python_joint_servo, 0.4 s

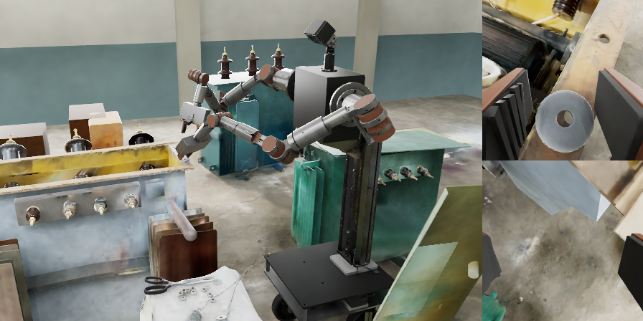R joints -62 44 98 -120 55 126 -9, 467 -449 310, 30 1 -95, 62 -77 18, 72. L joints -145 -112 147 -50 -31 51 -8, 558 -197 285, 30 -64 -71, -90 -44 1, 37. Camera 986 1739 978, -32 -88 -34, -94 34 0
right.servo_j([-1.074, 0.767, 1.705, -2.089, 0.957, 2.204, -0.149])
right.gripper.move(0.072)
left.servo_j([-2.526, -1.953, 2.566, -0.872, -0.534, 0.897, -0.138])
left.gripper.move(0.037)

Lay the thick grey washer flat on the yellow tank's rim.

left.servo_j([-2.524, -1.957, 2.564, -0.856, -0.540, 0.886, -0.125])
left.gripper.move(0.033)
